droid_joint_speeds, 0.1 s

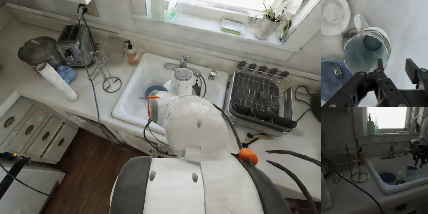R joints 18 -2 -22 -146 -3 147 -85, 465 -36 50, 5 -1 -100, -99 12 -5, 40. Camera 97 35 815, 45 2 -89, 4 -100 0

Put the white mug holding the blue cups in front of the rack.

[0.01, 0.17, 0.00, 0.01, 0.10, 0.12, -0.05, 0.54]
